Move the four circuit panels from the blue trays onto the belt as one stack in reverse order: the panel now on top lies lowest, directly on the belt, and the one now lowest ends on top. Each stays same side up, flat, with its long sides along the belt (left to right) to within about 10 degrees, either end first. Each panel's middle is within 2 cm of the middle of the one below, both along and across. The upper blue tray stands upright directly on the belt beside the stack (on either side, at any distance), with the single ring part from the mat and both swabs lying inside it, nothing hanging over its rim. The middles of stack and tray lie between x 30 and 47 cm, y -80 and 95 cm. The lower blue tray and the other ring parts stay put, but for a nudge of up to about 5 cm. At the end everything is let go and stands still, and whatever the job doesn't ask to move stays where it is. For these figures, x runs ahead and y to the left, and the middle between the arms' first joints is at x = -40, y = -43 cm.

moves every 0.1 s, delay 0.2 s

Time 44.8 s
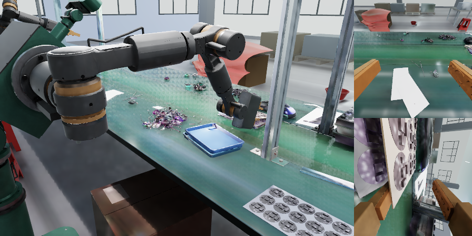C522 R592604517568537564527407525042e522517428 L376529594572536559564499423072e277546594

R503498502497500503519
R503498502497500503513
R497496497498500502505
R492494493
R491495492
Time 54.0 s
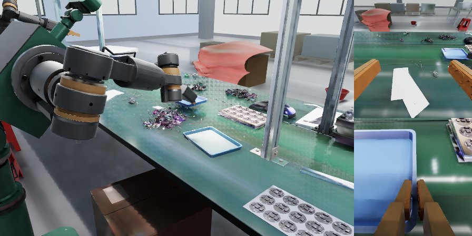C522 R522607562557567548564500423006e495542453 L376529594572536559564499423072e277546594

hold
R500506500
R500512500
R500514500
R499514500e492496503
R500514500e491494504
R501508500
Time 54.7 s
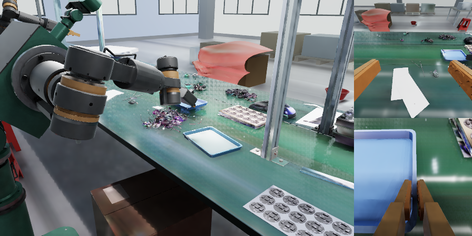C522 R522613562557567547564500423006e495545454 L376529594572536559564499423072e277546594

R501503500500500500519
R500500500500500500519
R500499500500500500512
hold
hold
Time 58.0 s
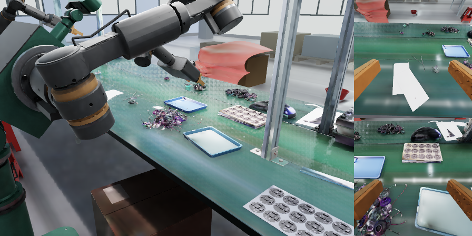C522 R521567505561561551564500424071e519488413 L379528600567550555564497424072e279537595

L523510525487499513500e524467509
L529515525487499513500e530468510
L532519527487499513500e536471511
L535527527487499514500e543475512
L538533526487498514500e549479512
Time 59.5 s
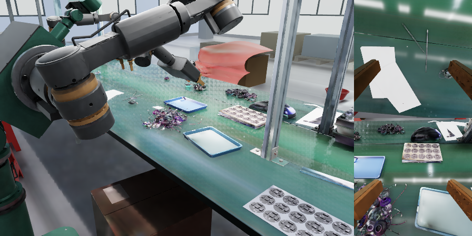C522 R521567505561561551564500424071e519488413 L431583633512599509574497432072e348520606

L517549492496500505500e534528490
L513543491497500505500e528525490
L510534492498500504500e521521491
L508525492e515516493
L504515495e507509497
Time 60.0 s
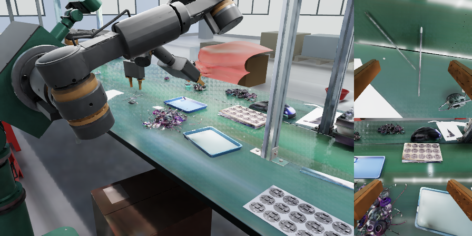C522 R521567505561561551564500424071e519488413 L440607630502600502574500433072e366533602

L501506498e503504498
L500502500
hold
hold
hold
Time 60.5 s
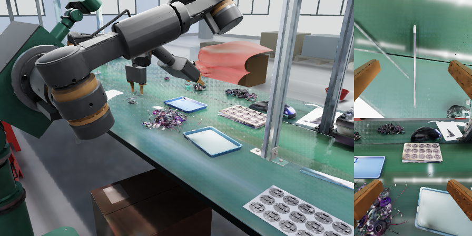C522 R521567505561561551564500424071e519488413 L442614629500600501574500433072e370537600

L500502499499500500495
L500503500499500500495
L501503500500500500491
L501502500500499500491
L500502500500499500491
L500503500500500500491
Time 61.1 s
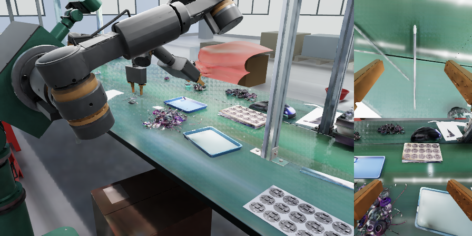C522 R521567505561561551564500424071e519488413 L442615629500600501575500433062e370538600

L500503500499500500491
L500502500499500500491
L501502500500500500491
L501503500500499500491
L500503500500499500491
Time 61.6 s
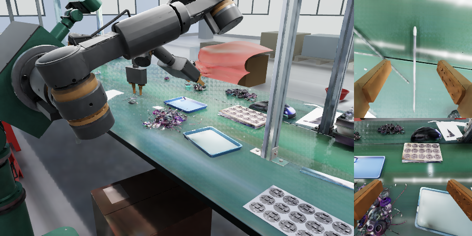C522 R521567505561561551564500424071e519488413 L443616629501600500575500434046e371539600

L500503500500500500491
L500502500500500501491e502507499
L500502500500500501491e502507499
L501503499499500499491
L500503499499500500491
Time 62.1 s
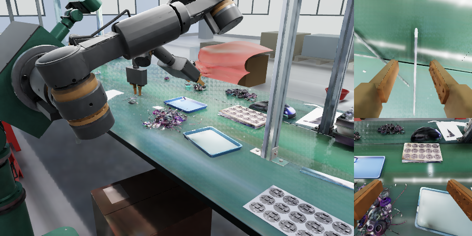C522 R521567505561561551564500424071e519488413 L443617629500600501576501435030e371540600

L500503499500500500492
L500503500500500500495
L500502499
L500502500
L500503500
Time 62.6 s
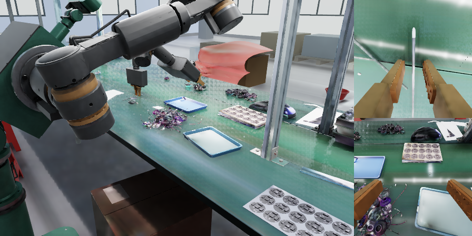C522 R521567505561561551564500424071e519488413 L443618629500600501576500435018e371541599

L500503500
L500502499
L500502499
L500503500
L500503500
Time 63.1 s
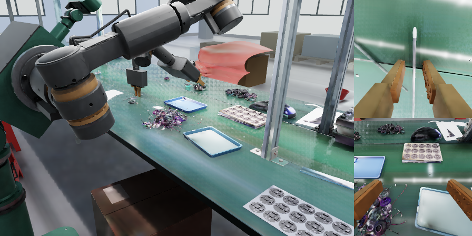C522 R521567505561561551564500424071e519488413 L443619629500600500576500435018e372542599

L500500500
L500500500
L500501500
L499499499
L499499499
L499498500
hold
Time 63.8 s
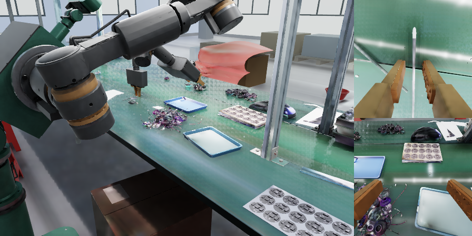C522 R521567505561561551564500424071e519488413 L443619629500600501576500435017e371542599

L500501500
L500503500
L500502500500500500495
L500500500500500500495
L500500499500500500493
L500501500500500500494
L500501500500500500495
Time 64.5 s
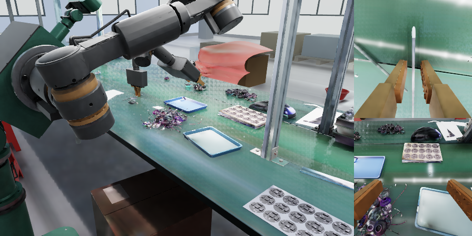C522 R521567505561561551564500424071e519488413 L443619629500600500576500434012e371542599

L500500500500500500495
hold
hold
hold
hold
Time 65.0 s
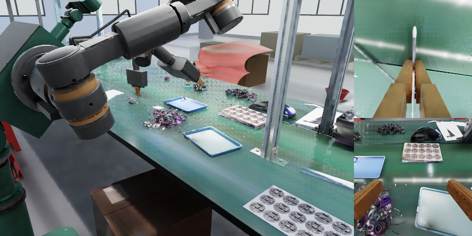C522 R521567505561561551564500424071e519488413 L443619629500600500575500434002e371541599

L503480498500499500505
L506460495500497499500
L517463490500491496500
L525472484500485494500
L527477481500484494500
L528477481500485494500
L529477480500485494500
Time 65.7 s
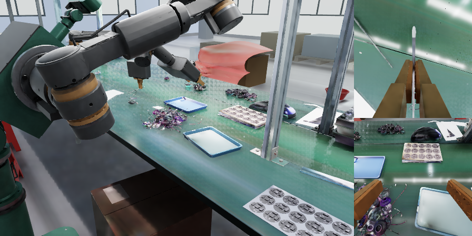C522 R521567505561561551564500424071e519488413 L450605624505600501586496449002e373535598

L529478480500484495500
L528478480500484495500
L528478480500485494500
L516487488500492496500
L504497497
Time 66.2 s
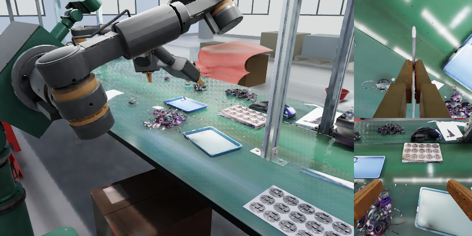C522 R521567505561561551564500424071e519488413 L464594614514599503596487476002e379529594

hold
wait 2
L502500498e502499498
L509503493500497499500e506498495
L517506487500492498500e511496491
L523510481501489497500e515494487
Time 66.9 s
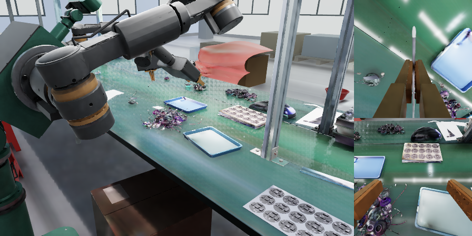C522 R521567505561561551564500424071e519488413 L469591611518598505597483483002e381527592

L528513477501487497500e518493483
L529515475500485496500e521492480
L530517475501483495500e521492479
L528518477501481494500e521492477
L526519480500481493500e520493476
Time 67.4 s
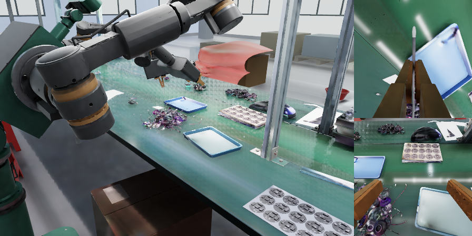C522 R521567505561561551564500424071e519488413 L484598600524597510597476509002e390524584

L523517484500481494500e519494476
L520515489500481494500e518495477
L517513492500484493500e514495480
L512511496500487494500e510496484
L508508499500490496500e508498488
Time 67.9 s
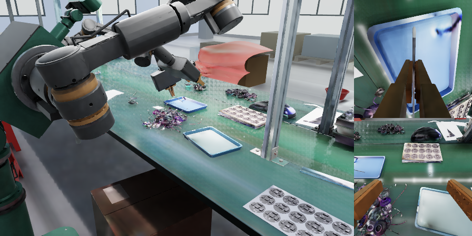C522 R521567505561561551564500424071e519488413 L496607591530594519584465542002e399521573

L505503499501494498500e505499492
Le502499497
hold
hold
hold
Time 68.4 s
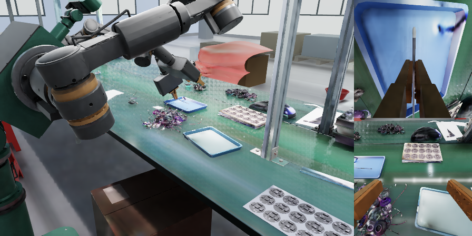C522 R521567505561561551564500424071e519488413 L500610590533592524574460554002e403520567

hold
L501506500
L502512500
L502514500
L502514500
L501509500
L500503500500500500514
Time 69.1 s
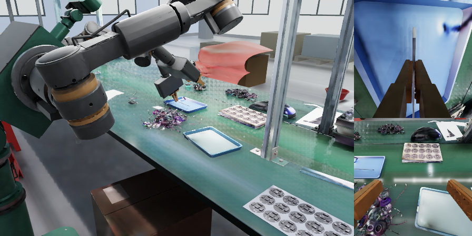C522 R521567505561561551564500424071e519488413 L501614590533591524574459554002e404523567

L501500500500500500514
L500500500500500500507
hold
hold
hold
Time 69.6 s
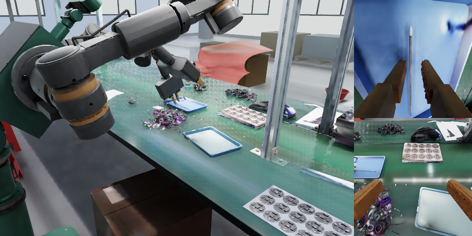C522 R521567505561561551564500424071e519488413 L502616590533591524574459554015e404523567

L494480500499501500505
L488460500499502501505
L480459511500506503500
L473465522499509504500
L470468526498509504500
L469469527498508505500
L470469526499508505500
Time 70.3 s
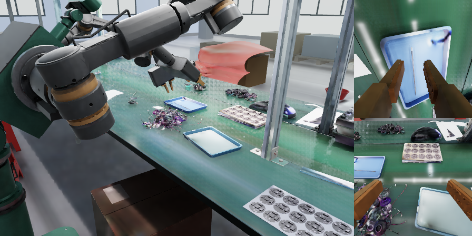C522 R521567505561561551564500424071e519488413 L492601594530593520580464548020e396512573

L470470526499509505500
L470470527498509505500
L470471526498509505500
L484483515499504502500
L497496504
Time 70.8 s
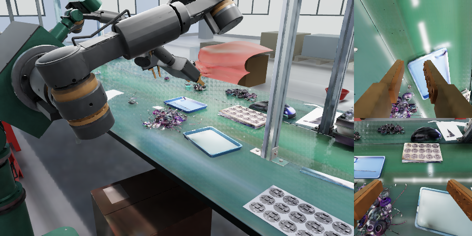C522 R521567505561561551564500424071e519488413 L473584609521597511592476531020e383505584

hold
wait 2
L498503502500502501500e499503503
L492512510500506502500e497514509
L484525519500511504500e493527517
L475536528499514506500e490538522
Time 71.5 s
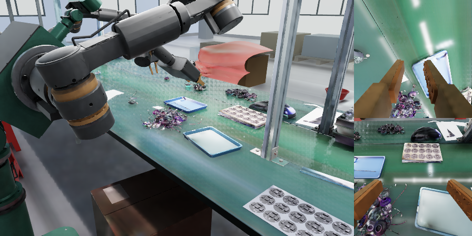C522 R521567505561561551564500424071e519488413 L471581611521597510593477528020e380505586

L465545535498514507500e487546524
L455550539498513508500e482549523
L448552538497512509500e480548520
L448548533496509508500e481542515
L454540524496506507500e482534511
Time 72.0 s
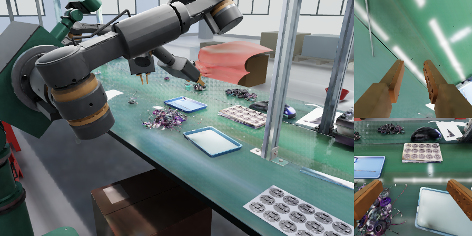C522 R521567505561561551564500424071e519488413 L452602630509599505600491501020e373526597

L470525514497503504500e488520506
L489510505e495508503
L497502501
hold
hold
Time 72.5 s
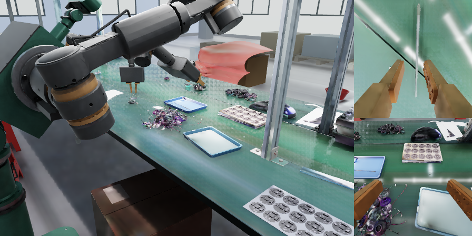C522 R521567505561561551564500424071e519488413 L435616639501600500600498493020e367539602

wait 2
L501501500
L501502500
L501502500
L501502500
L501502500
L501502499
L501502499
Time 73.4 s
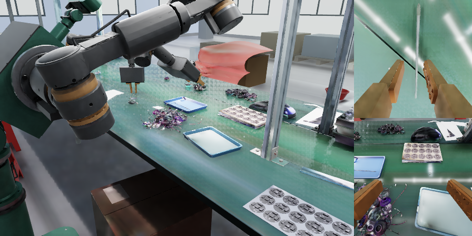C522 R521567505561561551564500424071e519488413 L436617639501600500600499493020e367540602

L501502500
L501503500
L501502500
L501502500
L501502500
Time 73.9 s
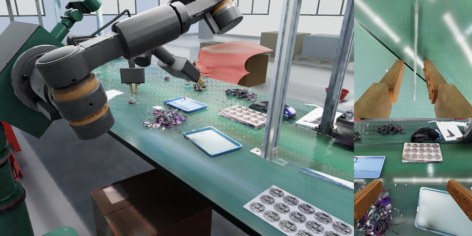C522 R521567505561561551564500424071e519488413 L436618639501600500600498493020e368540601

L500502500
L500502500
L501503500
L500502500
L500502499
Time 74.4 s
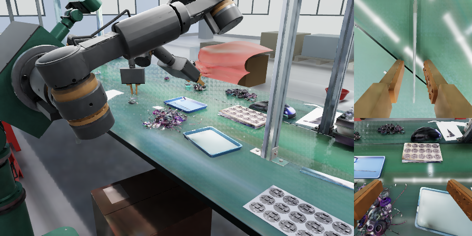C522 R521567505561561551564500424071e519488413 L436619639502600500600498493020e368541601

L500500500
L500500500
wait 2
L500501500
L500502500
L500502500500500500495
L501501500500500500495
L501501500500500500492
L500501500500500500492
L501501500500500500494
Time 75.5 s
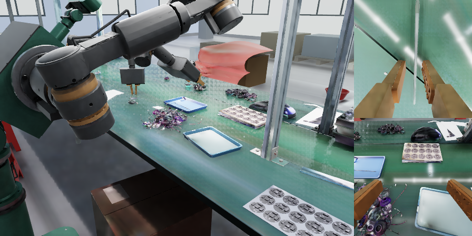C522 R521567505561561551564500424071e519488413 L436619640502600499600498494015e368541601

L501500500500500500495
L500500499500501500495
hold
hold
hold
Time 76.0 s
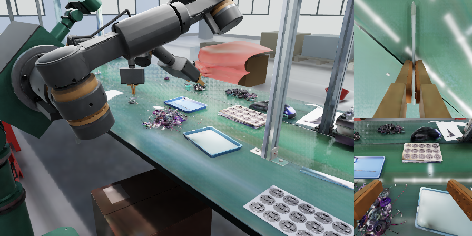C522 R521567505561561551564500424071e519488413 L435619640501600500600499494002e368541601

hold
L504479497500499499500
L508459494501498499500
L520460485502495497500
L530468476502492494500
L533471473501491494500
L532472473501491495500
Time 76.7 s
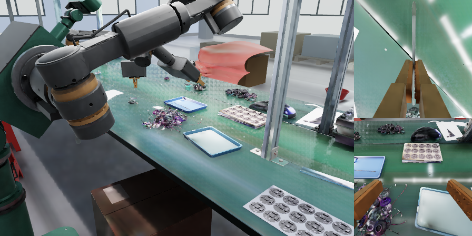C522 R521567505561561551564500424071e519488413 L441606634504600501600496500002e368534601

L533473472502491495500
L533473472502491494500
L533473472502492494500
L533472472502492495500
L519484484501496497500
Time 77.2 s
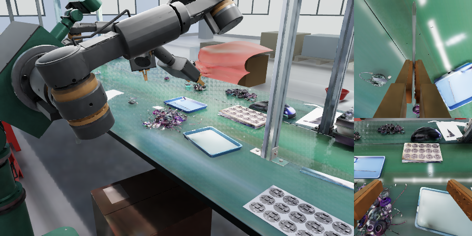C522 R521567505561561551564500424071e519488413 L459591619515599505597485518001e373525597

L505497496
L500500501
L500500500
hold
L505503497500498500500e504501498
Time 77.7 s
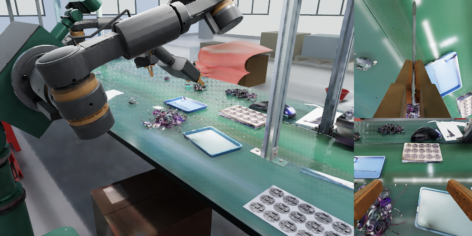C522 R521567505561561551564500424071e519488413 L466585613519598508595480523001e378522593

L517511490501494499500e513502491
L531520480503491497500e522504484
L542528470504488495500e530506477
L548532462504486493500e535508470
L548534458503487493500e536510466
L545533455502488492500e534511464
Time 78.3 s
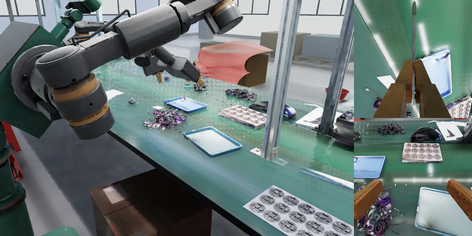C522 R521567505561561551564500424071e519488413 L482594604523596516588472538001e387523586

L539528457502490492500e527509468
L529521464501493493500e520508474
L517512479501496496500e511505485
L505505492e504502494
L501501498
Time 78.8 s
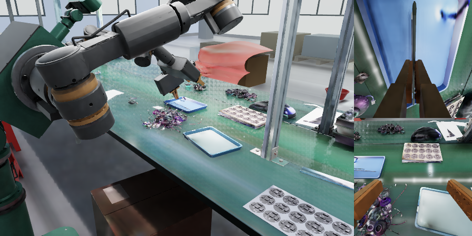C522 R521567505561561551564500424071e519488413 L502609584533592523574460553001e402528570

hold
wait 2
L500506500
L499512500
L499515500
L499514500
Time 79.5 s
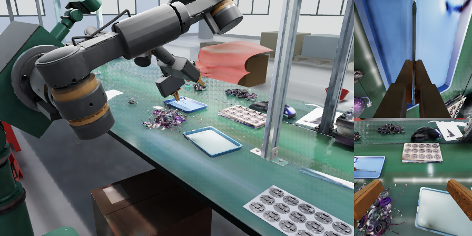C522 R521567505561561551564500424071e519488413 L503611583533591524574459554001e403529569

L499508499
L500502500499500500514
L500500500500500500514
L500500500500500500507
hold
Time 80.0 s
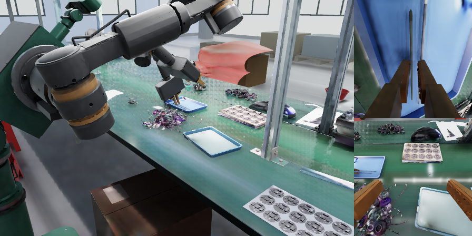C522 R521567505561561551564500424071e519488413 L502616583533591524574459554011e403531569

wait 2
L497482497500500500505
L494464495500500500505
L483465500504507501540
L472472506507514502540
L469474508507515502540
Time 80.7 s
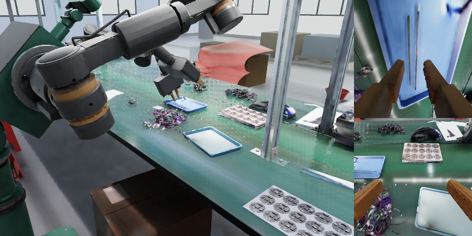C522 R521567505561561551564500424071e519488413 L500607581533591524575459552025e401525571

L469474509508514502531
L468474508508514503519
L468473508507515503508
L469474508507515502500
L469474508508514502500
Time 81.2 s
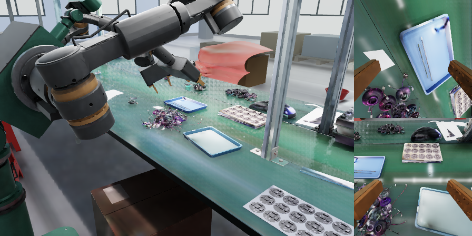C522 R521567505561561551564500424071e519488413 L483594585535590527588459522072e386508582

L483485504504508501500
L497495501
hold
hold
L497503502501502501500e498501502
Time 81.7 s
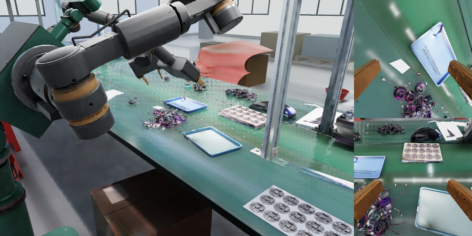C522 R521567505561561551564500424071e519488413 L473586587537588529591460504072e374502588

L488510508505508503500e492505509
L477519514508515505500e483511517
L469526517510522507500e474516523
L463529516513527508500e468520526
L460530513514530507500e463523527
L461529508514532506500e460525525
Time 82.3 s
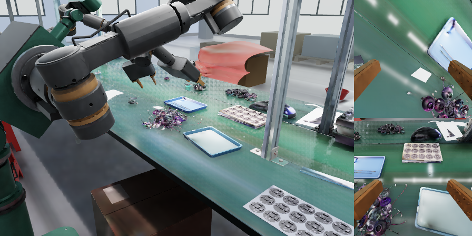C522 R521567505561561551564500424071e519488413 L462595593538587532591470472072e366507595

L463525503514531505500e460525521
L467519498513528504500e462524517
L473514496512524503500e467520512
L480510494508518501500e474515508
L488505496504510500500e483509505
